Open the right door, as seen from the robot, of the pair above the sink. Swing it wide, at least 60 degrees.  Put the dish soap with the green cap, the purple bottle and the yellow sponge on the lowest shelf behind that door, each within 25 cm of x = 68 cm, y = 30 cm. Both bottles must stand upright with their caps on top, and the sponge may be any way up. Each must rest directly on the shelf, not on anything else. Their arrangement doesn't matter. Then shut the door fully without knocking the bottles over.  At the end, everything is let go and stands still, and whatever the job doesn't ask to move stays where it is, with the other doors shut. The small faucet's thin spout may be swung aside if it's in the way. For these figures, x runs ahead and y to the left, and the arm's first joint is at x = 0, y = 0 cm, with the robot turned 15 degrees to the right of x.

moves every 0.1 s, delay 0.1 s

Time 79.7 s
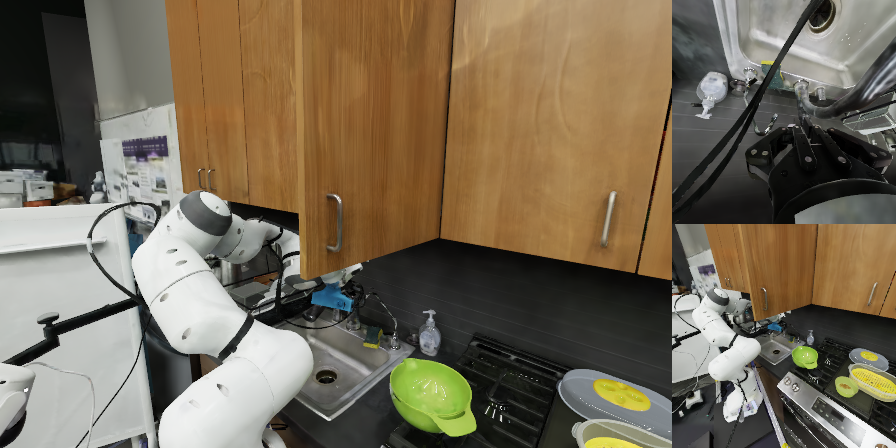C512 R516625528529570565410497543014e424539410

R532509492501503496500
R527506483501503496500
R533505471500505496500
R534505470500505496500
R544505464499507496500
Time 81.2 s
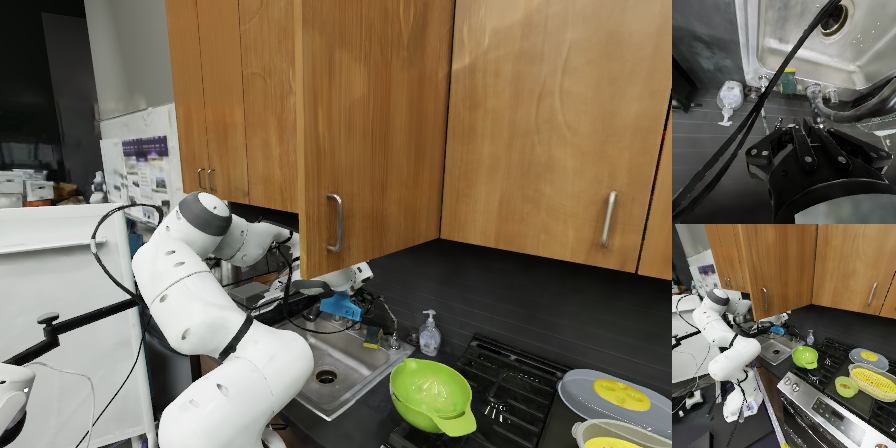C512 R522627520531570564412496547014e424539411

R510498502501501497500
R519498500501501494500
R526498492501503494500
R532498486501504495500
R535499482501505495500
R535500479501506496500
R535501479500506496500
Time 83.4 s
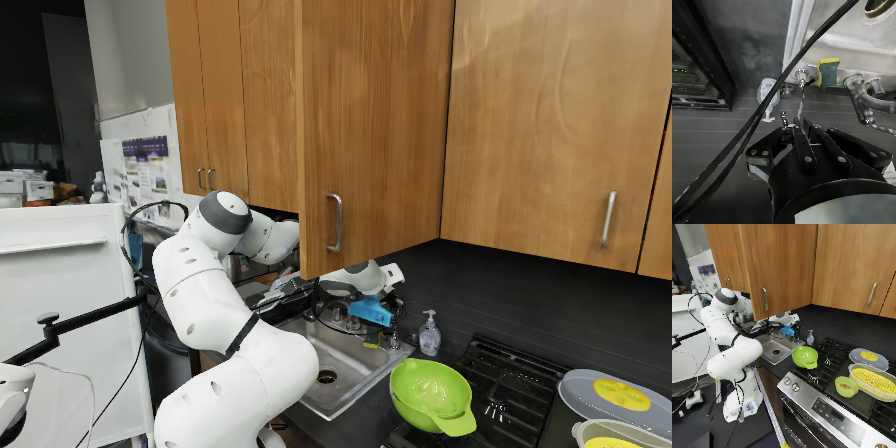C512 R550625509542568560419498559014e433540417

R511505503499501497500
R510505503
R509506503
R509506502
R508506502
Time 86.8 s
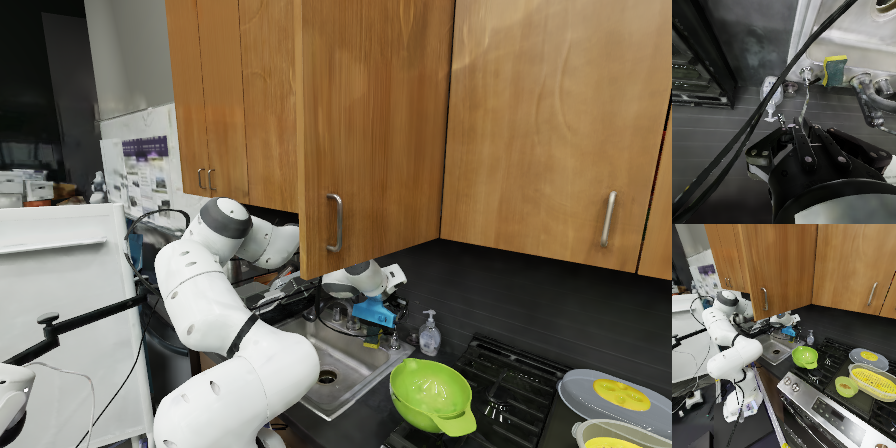C512 R551626510543568559419501558014e432544420

R463520525494493505540
R465527527492492506540
R477522522494494505540
R482524524494493506540
R484528526493492506527
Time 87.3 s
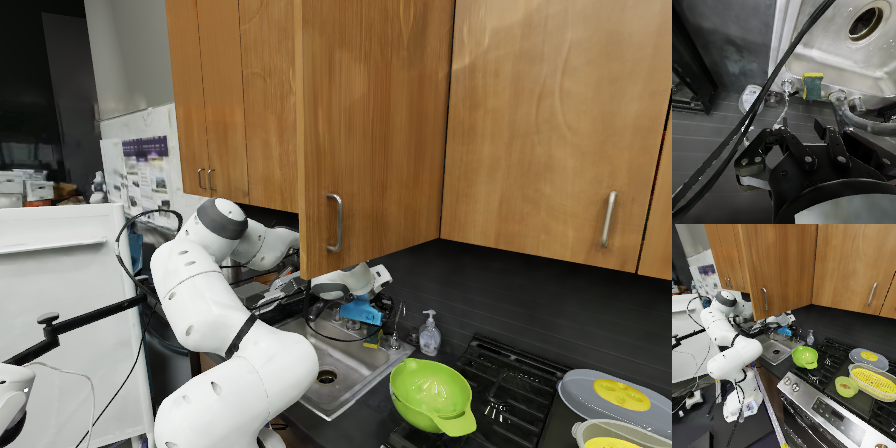C512 R537634517534575557413503548066e430544419

R484533530491491507515
R491527526493494506500
R494527530492494505500
R497529535489494504500
R496533541487493504500
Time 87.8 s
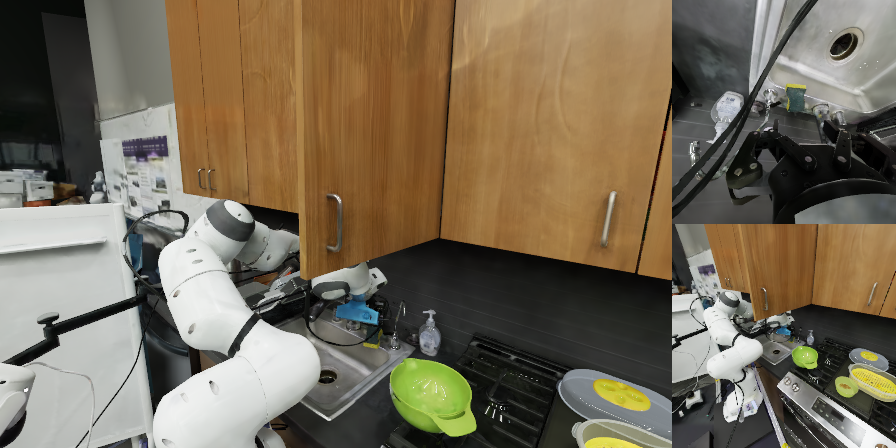C512 R529642524521583552407501536080e434546422

R501529534490496503500
R506529535490497501500
R509527533489498500500
R509525534489498500500
R510522533490498501500
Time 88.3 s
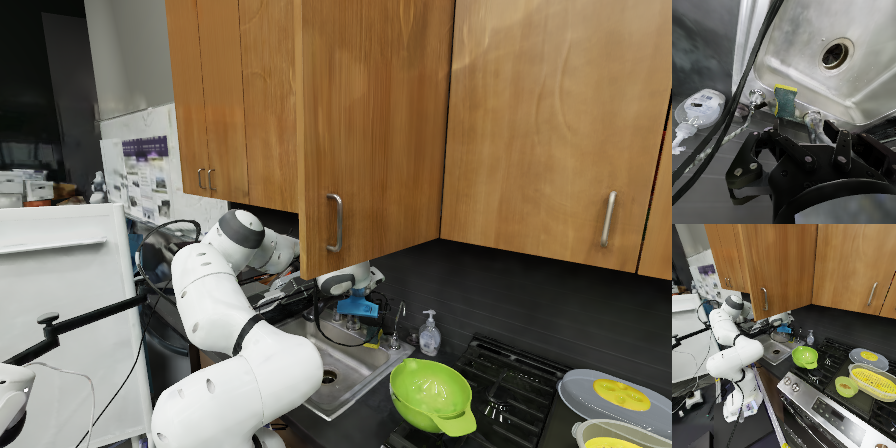C512 R526648534514590542404502528080e438553428

R510521530492499500500
R511518522494500500500
R510516519494501500500
R509515516495501500500
R508514516495501500500
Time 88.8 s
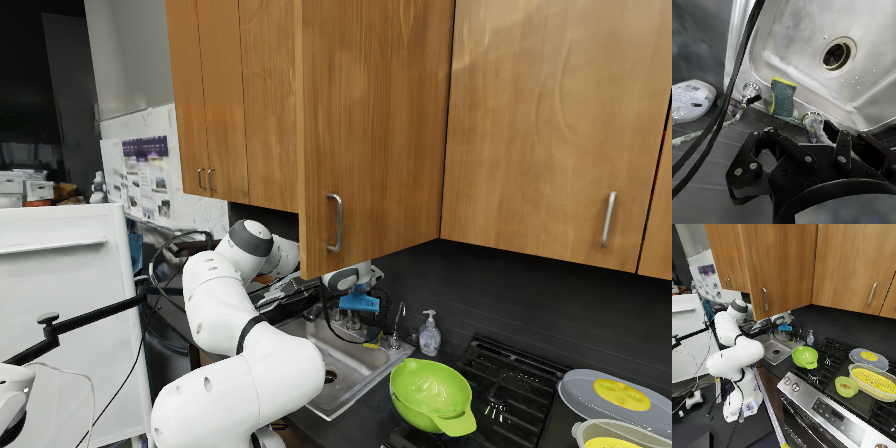C512 R527651540512592537403503525080e442559432

R509513516495502500500
R509513516495502500500
R510513516495502500500
R510513513496502500500
R509512510497502500500
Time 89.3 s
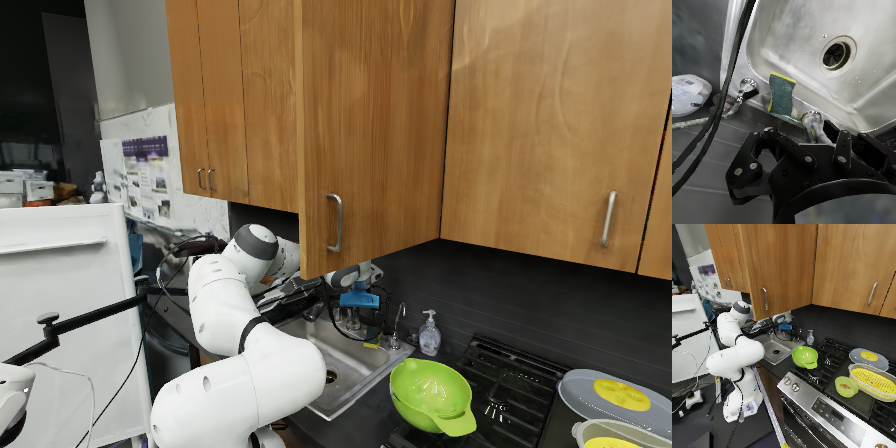C512 R527652544511594533403503523080e445562434

R509512507497502500500
R508511505498502500500
R507510505498503500500
R507509505498503499500
R506509505
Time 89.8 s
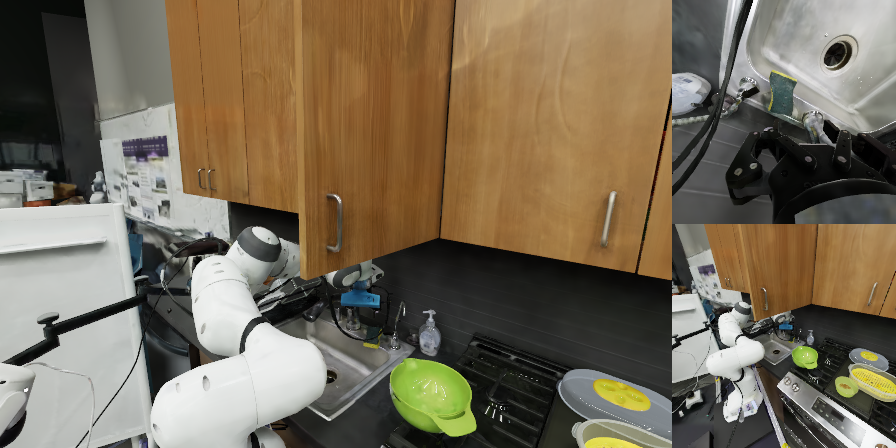C512 R528653545511594532403504524080e446564435

R505507504
R503504503
hold
R499498500
R498496499
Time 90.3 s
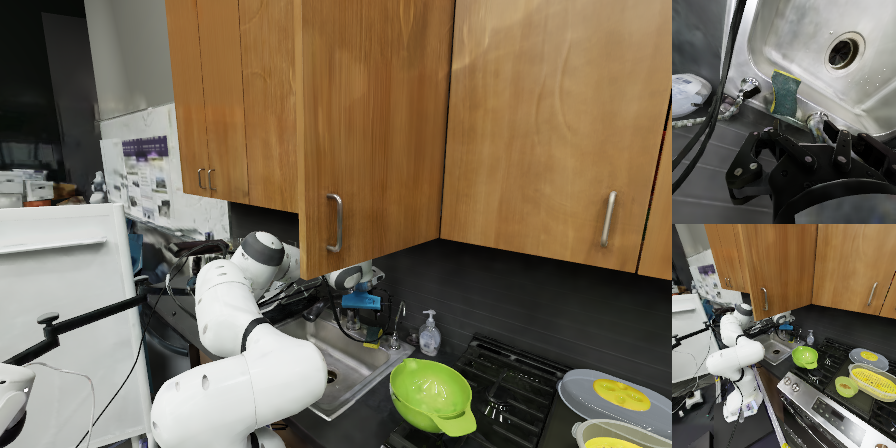C512 R529656547513594530403505525080e448567436

R498496499
R498496498
R498497498
R499497498
R499497498
R499497498
R499498498
R499499497
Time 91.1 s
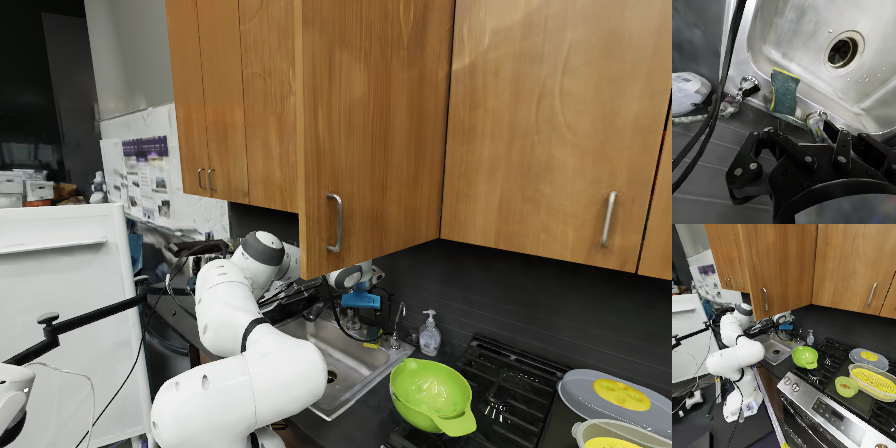C512 R529655547513594531403505525080e448567436

R499500497
R499501497
R499501497
R499501498
R498500499
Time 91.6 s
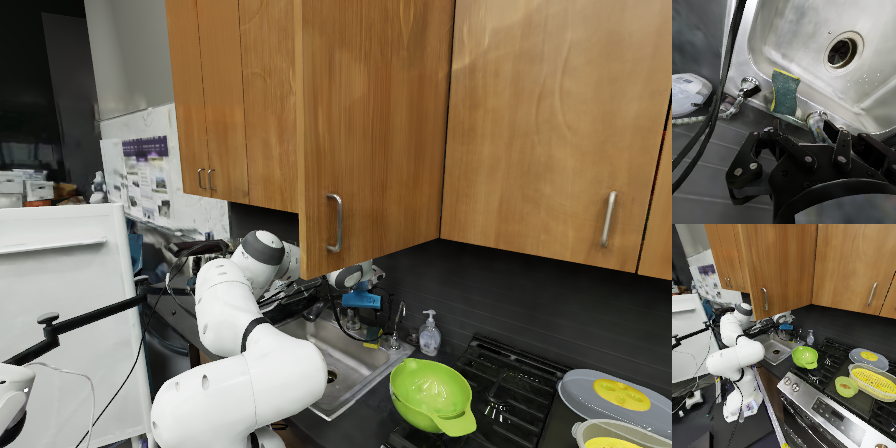C512 R529655546513594530403505525080e448567436

hold
hold
hold
hold
hold
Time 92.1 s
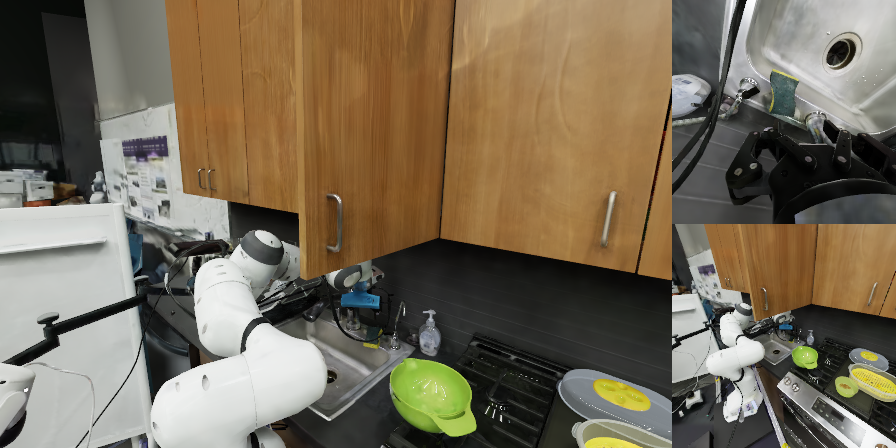C512 R529655546512594530403505525080e448567436

hold
R506512503
R511523506500501500500
R515534509
R519541512
R519538516
R518535518
R515530519503501499500
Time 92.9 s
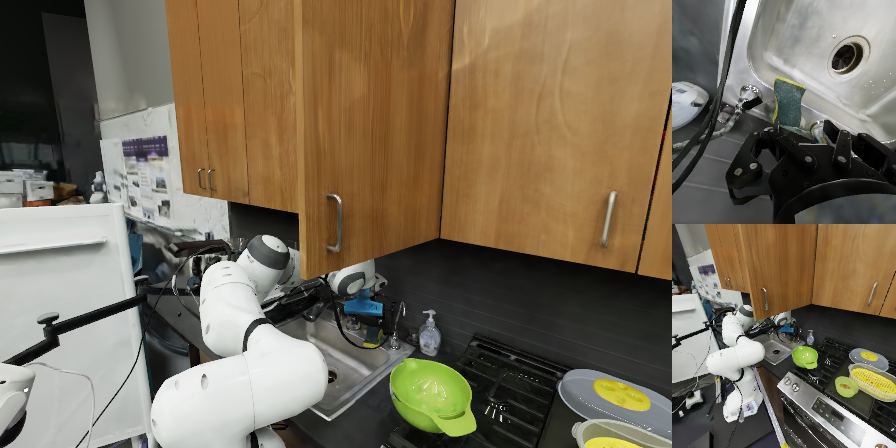C512 R532665545512595527403505526080e451571438

R512526519504501499500
R510521518504502500500
R508519517504502500500
R508518517504502500500
R507516516504502500500
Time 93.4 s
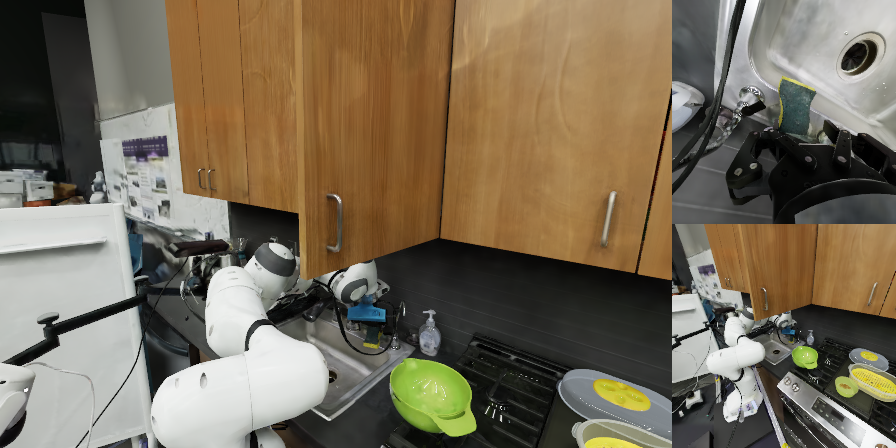C512 R534670546513595527403506525080e454575439

R507516516504502501500
R507517516504502501500
R507516515504502501500
R507516515504502501500
R506514514504502500460
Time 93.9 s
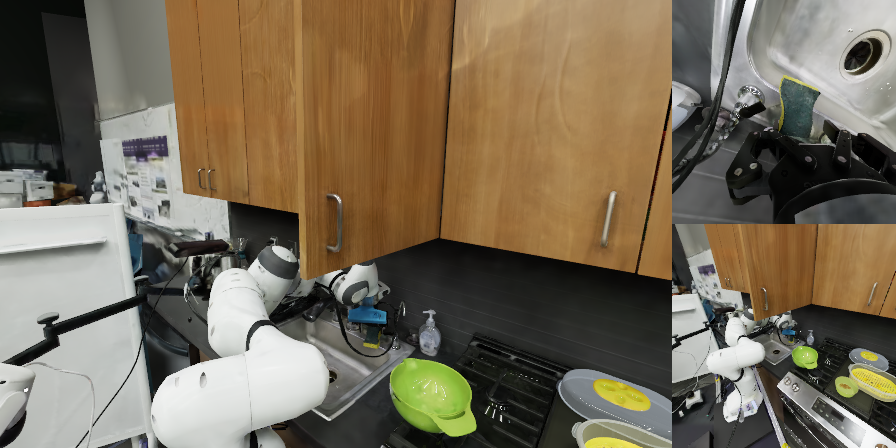C512 R535672547513595527403506525080e455577439

R505512514504502500460
R505510514504502500460
R504510513504502501460
R505509513504502501460
R505510512504502501460
